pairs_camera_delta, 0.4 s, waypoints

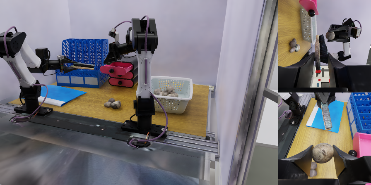R -182 -182 1155, -95 20 22, 14 -36 92, 47. L -370 -159 1201, 95 -9 29, 2 -94 -35, 32. Camera 493, 0 -93 -36

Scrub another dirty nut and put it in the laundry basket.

R: position x=-90 y=-53 z=+16 rotation rx=+3.5 ry=-3.5 rz=+16.1 grip=-45 | L: position x=+0 y=+0 z=+0 rotation rx=-0.1 ry=+0.0 rz=-0.1 grip=-32
